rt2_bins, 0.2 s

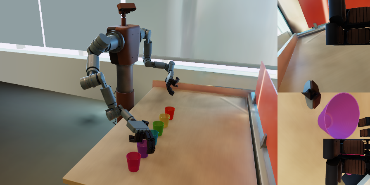R 437 -666 66, -12 -8 -99, -52 85 -1, 112, tips -76 -53 120, -109 -178 111, -86 -194 105, -14 -82 62, 6 -92 53. L 362 368 87, 83 32 -46, 31 -95 -11, 146, tips -81 47 121, -118 210 87, -92 222 83, -12 83 61, 8 92 53. Base. Head -31 54. Camera 899 -1810 842, -37 86 -34, 92 39 0

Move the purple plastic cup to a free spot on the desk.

0 124 129 132 129 130 128 52 128 128 128 128 128 128 128 128 128 128 128 128 128 128 128 128 128 128 128 128 128 2 128 128 128 128 128 128 128 128 128 128 128 128 128 128 128 128 128 128 128 128
